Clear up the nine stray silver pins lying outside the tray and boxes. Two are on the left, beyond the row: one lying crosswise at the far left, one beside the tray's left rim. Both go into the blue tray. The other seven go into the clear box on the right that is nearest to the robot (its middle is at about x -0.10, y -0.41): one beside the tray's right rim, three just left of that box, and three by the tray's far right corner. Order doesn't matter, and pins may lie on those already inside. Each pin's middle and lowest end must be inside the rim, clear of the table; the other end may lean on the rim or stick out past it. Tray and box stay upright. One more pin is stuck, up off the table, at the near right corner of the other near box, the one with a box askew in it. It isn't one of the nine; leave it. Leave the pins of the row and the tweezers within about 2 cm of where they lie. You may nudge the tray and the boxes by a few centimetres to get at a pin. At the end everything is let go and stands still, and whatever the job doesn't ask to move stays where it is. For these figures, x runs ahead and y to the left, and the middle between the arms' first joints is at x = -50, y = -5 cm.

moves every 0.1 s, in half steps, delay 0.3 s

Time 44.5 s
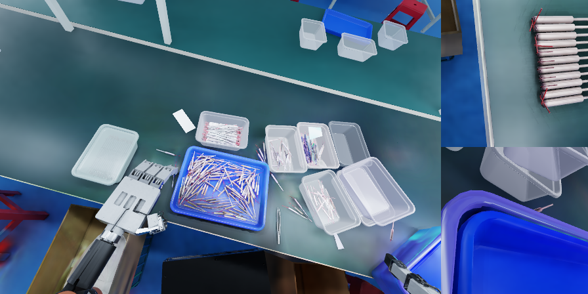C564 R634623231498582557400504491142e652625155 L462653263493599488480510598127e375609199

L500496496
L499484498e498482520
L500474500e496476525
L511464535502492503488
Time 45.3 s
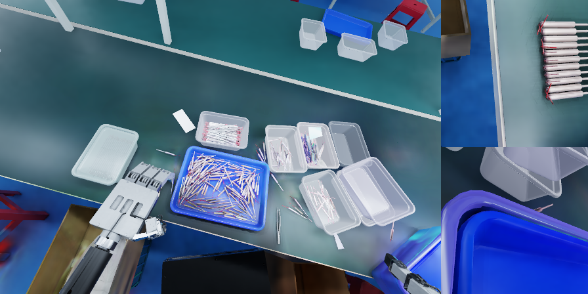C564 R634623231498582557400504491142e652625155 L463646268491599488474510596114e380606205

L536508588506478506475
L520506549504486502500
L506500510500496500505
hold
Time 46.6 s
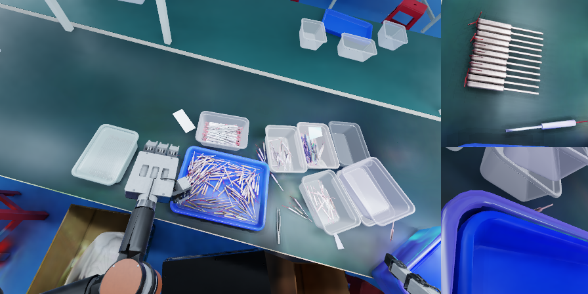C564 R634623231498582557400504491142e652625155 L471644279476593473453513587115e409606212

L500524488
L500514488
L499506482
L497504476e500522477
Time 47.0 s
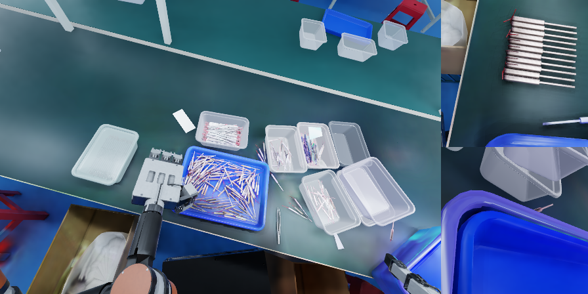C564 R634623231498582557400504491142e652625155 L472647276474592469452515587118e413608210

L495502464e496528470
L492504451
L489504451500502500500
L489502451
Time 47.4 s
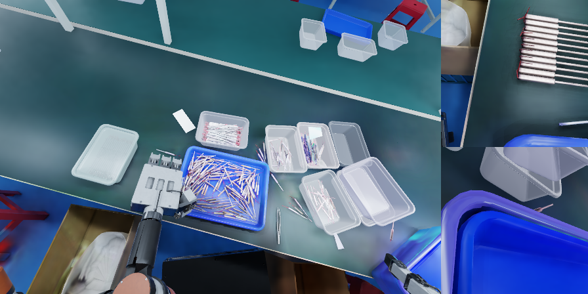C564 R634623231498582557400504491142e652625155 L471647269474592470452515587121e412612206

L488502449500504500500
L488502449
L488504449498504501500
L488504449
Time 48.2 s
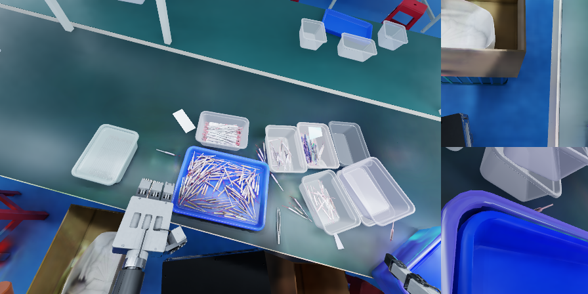C564 R634623231498582557400504491142e652625155 L466647248473592471456515589123e406618198

L499492503
L500486507
L499480514511506498493
L498478520522512498493e460488515
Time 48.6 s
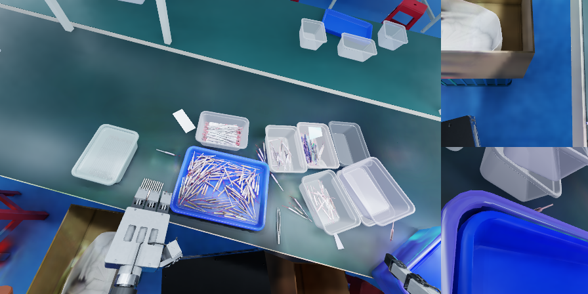C564 R634623231498582557400504491142e652625155 L465647246472592471457515589121e404619197

L493494520527514498489e446488511
L494508522527514498490
L492518521527514498487
L492520521527514498492
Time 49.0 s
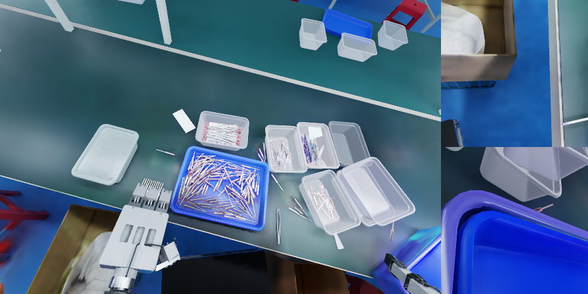C564 R634623231498582557400504491142e652625155 L465643250473595486464503593108e398617198

L489528521526514501478
L491534519526514501483
L493522511514508501500
L495508503
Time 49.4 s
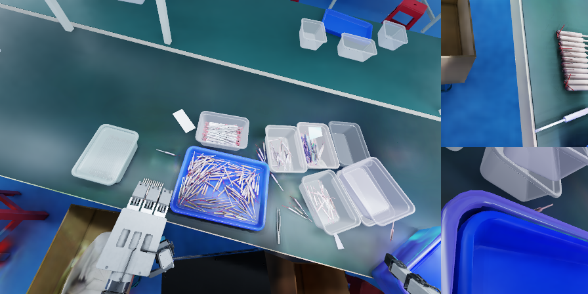C564 R634623231498582557400504491142e652625155 L464647254476597509474485595076e387616197

hold
hold
hold
L507496508499486498512
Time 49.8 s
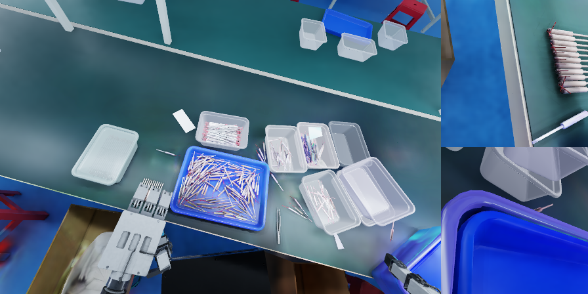C564 R634623231498582557400504491142e652625155 L463650256476596516477479595070e385616196

L513492518496474498512
L520496518495470496508
L518498519496470498500
L517510518495470499500
L516520516496470498500
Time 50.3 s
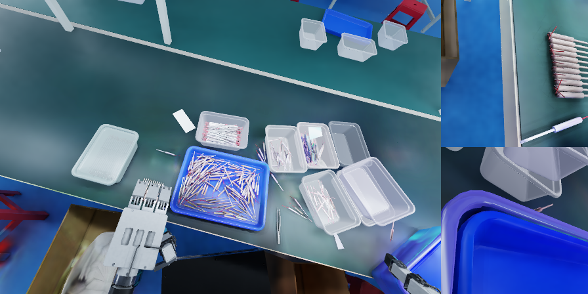C564 R634623231498582557400504491142e652625155 L465649260474596509460481589082e397619194

L512524505497484499500
L505526497
L500520493
L500512488
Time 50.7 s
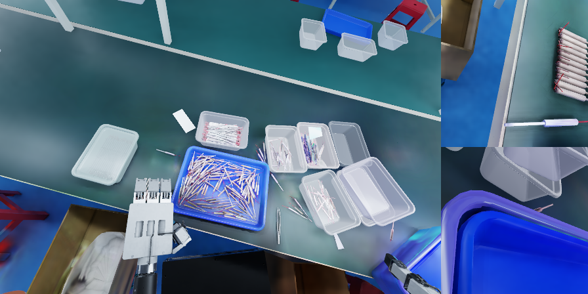C564 R634623231498582557400504491142e652625155 L468653262474597503446483582083e408621192

L500510477
L500502472
L500500500500500500500
L500500500500500500500
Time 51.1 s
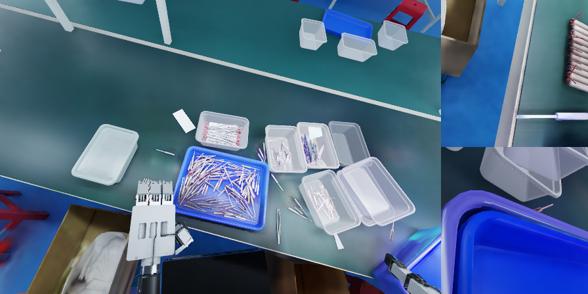C564 R634623231498582557400504491142e652625155 L469653261475597503446483583082e409622191

L496500493
L499502494
hold
hold
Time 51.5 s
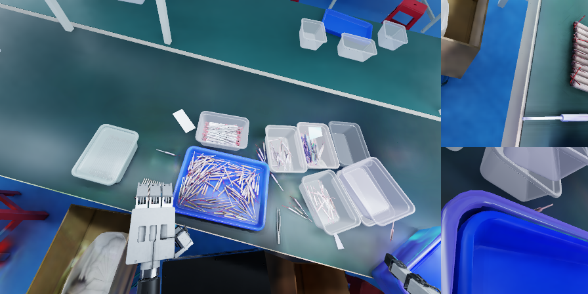C564 R634623231498582557400504491142e652625155 L468654259474597503446483582084e409622191

hold
L500484500500500500506
L500468500500500500506
L501454518
L500444535
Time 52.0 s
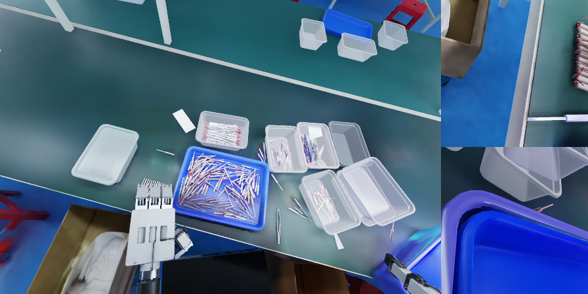C564 R634623231498582557400504491142e652625155 L468652259474596503446483582087e410621192

L498454543
L498470543
L498484524
L499494505
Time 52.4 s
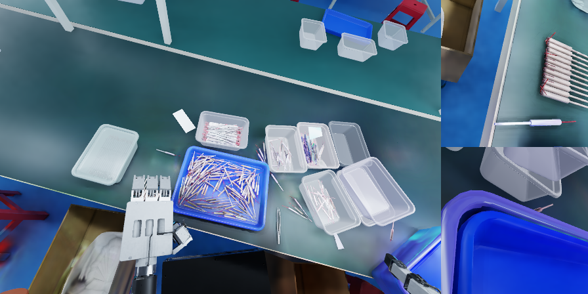C564 R634623231498582557400504491142e652625155 L468642266474597503446483582088e410620195

hold
hold
hold
L502508480488494500512
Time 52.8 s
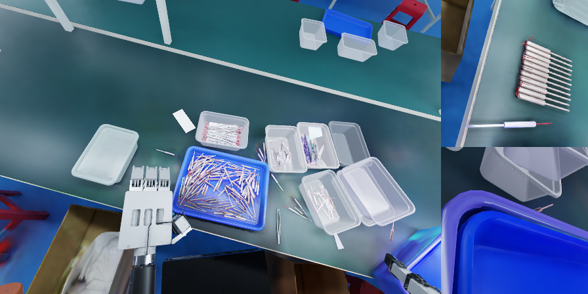C564 R634623231498582557400504491142e652625155 L468641267474597503446483582088e411619197

L504516460477490497512
L511532459476490495507
L508546463477490497500
L505538476487494498500
L502528492
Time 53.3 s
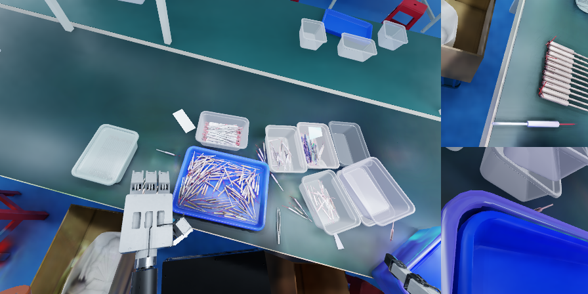C564 R634623231498582557400504491142e652625155 L469646260476596487440496580099e415620195

L500518493
L500512488
L500508481500502500500
L500504477
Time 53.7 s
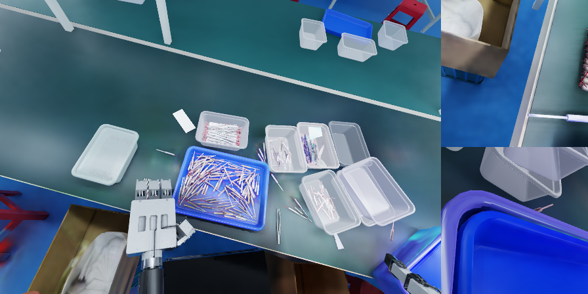C564 R634623231498582557400504491142e652625155 L469651258477596483439499579099e417621192

L495502473500510500500
L492502470500518500500
L481502472500526500500
L475500473500532500500
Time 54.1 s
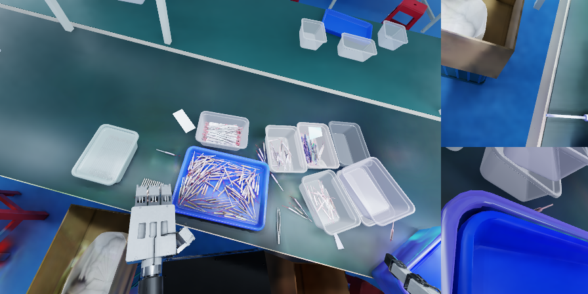C564 R634623231498582557400504491142e652625155 L469652253476596485443499582101e411622190

L484498484500520500500
L494496494
L499490503
L501484509
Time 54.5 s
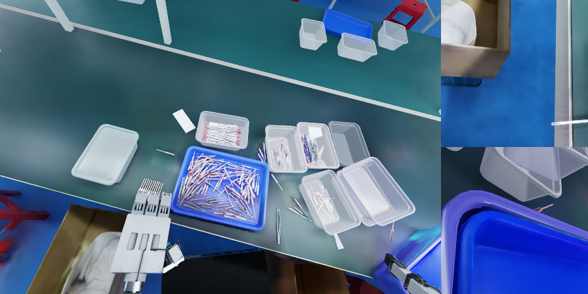C564 R634623231498582557400504491142e652625155 L465652248474596489458499591102e401622191

L498476515509506499494
L495470519516514500494
L492486518519518500490
L492500521520518498492
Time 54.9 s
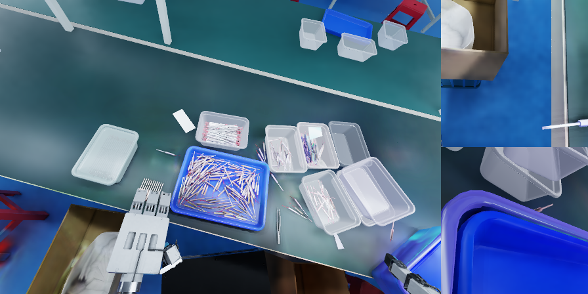C564 R634623231498582557400504491142e652625155 L465648250474596494461495592097e396620192

L490516522519518500485
L490526522520518502488
L491518512511510503500
L493504504e492490510
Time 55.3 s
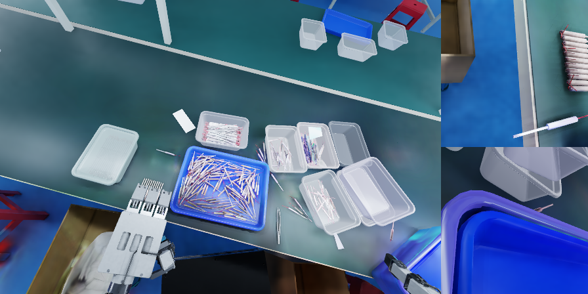C564 R634623231498582557400504491142e652625155 L464648254476597510472484595079e388618194

L500500500e498494508
hold
hold
hold
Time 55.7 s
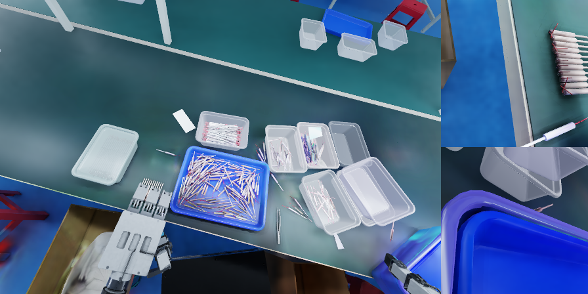C564 R634623231498582557400504491142e652625155 L463650256475596515477479595070e383616195

hold
L500502500500502500500
L498504501
L498506504
L499506503499502498500
L498504501
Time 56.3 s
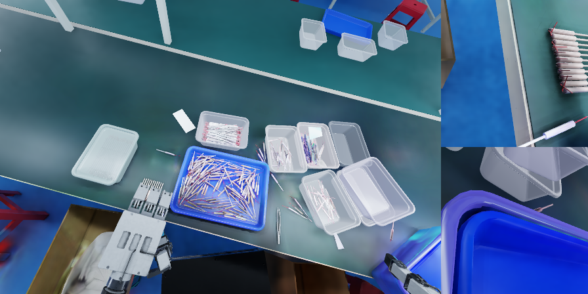C564 R634623231498582557400504491142e652625155 L463650256475596515477479595070e383615196

L498504501
hold
L501504502500502500500
L501504502
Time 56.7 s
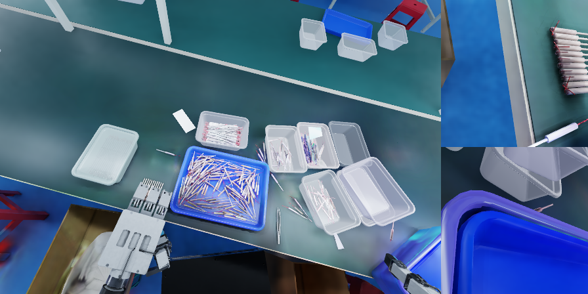C564 R634623231498582557400504491142e652625155 L463651256476596515478479595070e382615196

L498504501500504500500
L498504501
L498504504
L499506503
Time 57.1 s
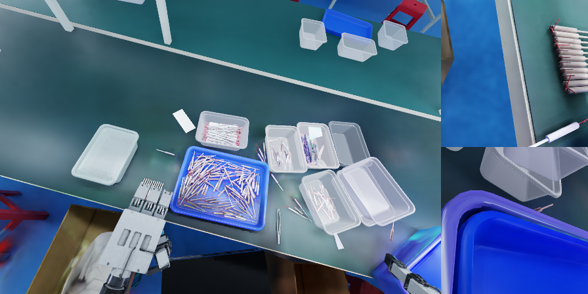C564 R634623231498582557400504491142e652625155 L463652257477596516479479596070e382614196

L499506503502502499500
L500502500
L499502498
L500504500
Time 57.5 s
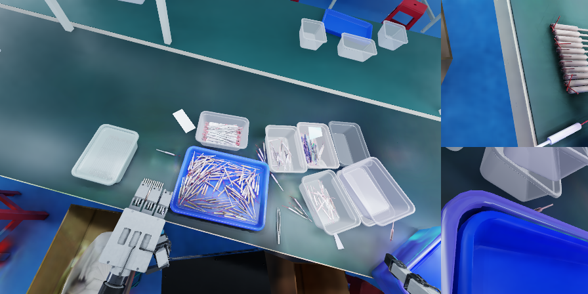C564 R634623231498582557400504491142e652625155 L463653257477596516480479596070e381614196

L500506500
L500506500
L500506500
L500506500
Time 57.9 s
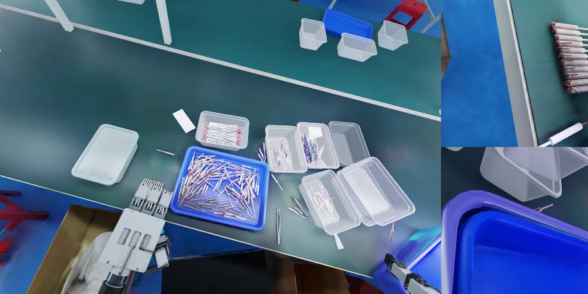C564 R634623231498582557400504491142e652625155 L463654257477596517480479596070e380614196

L502506499
L502504499
L499504498
L499504498
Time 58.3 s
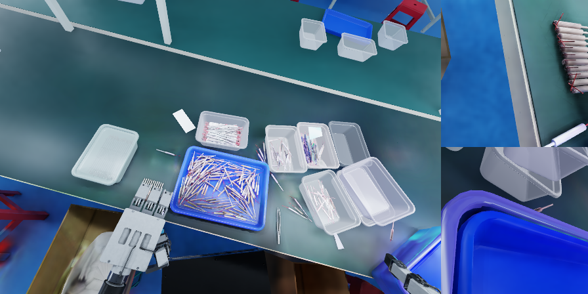C564 R634623231498582557400504491142e652625155 L463655257477596517480479596070e381614196

L500504500
L500506500
L500506500
L502504499
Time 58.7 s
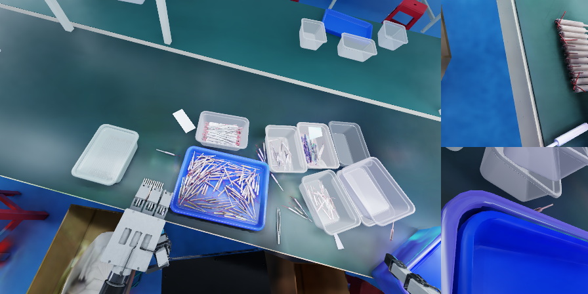C564 R634623231498582557400504491142e652625155 L462655257477596517480479596070e381614196

L500500500
hold
L500500500
L500498500
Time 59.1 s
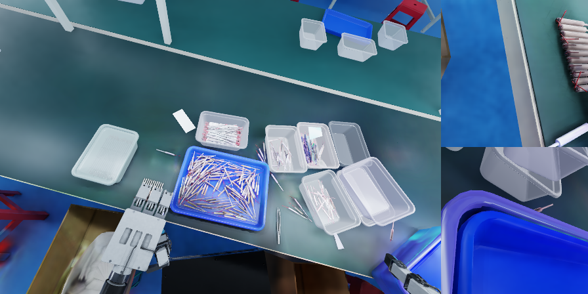C564 R634623231498582557400504491142e652625155 L462656257477596517480478596070e381614196

L500496500
hold
L500498500500500500482
L500500500500500500482
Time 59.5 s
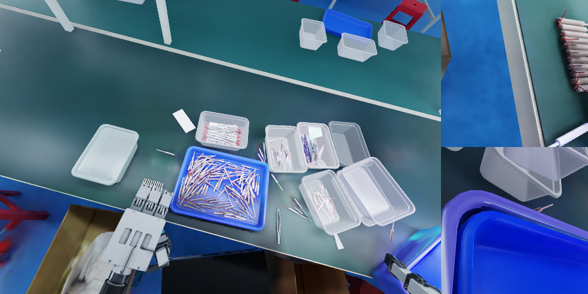C564 R634623231498582557400504491142e652625155 L463655257477596517480479596070e381614196

L500502500500500500494
L500502500500500500494
hold
hold
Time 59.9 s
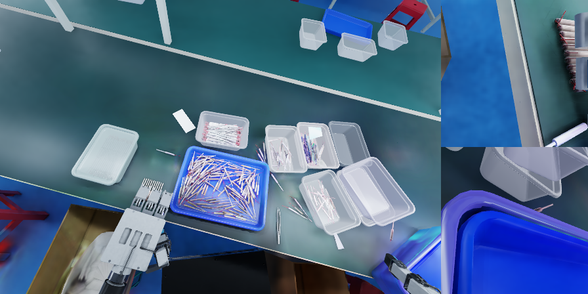C564 R634623231498582557400504491142e652625155 L462655257477596517480479596053e381614196

L499496498
L499492498
L500484500
L500476500
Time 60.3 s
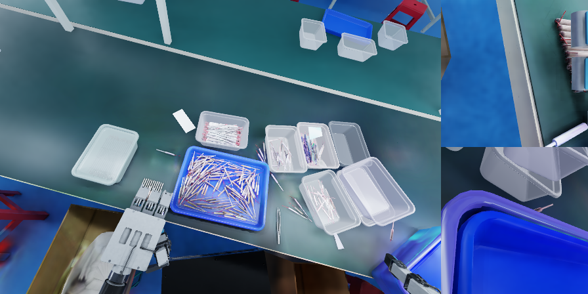C564 R634623231498582557400504491142e652625155 L462655257477596517480479596049e380614196

L500454504
L501434509
L501458506
L501490502
